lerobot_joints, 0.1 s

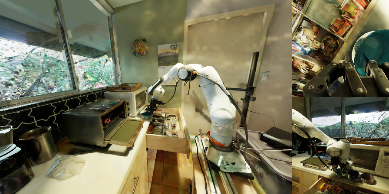R joints -23 24 -11 -107 29 133 -4, 574 -319 40, 22 18 -96, 73 62 29, 30. Camera 239 658 480, 36 -91 -23, -93 -36 -5
{"j1.pos": -23.2, "j2.pos": 23.9, "j3.pos": -11.3, "j4.pos": -106.7, "j5.pos": 29.0, "j6.pos": 132.6, "j7.pos": -3.7, "grip.pos": 34}

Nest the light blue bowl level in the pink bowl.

{"j1.pos": -23.3, "j2.pos": 23.9, "j3.pos": -11.3, "j4.pos": -106.7, "j5.pos": 29.0, "j6.pos": 132.6, "j7.pos": -3.8, "grip.pos": 31}
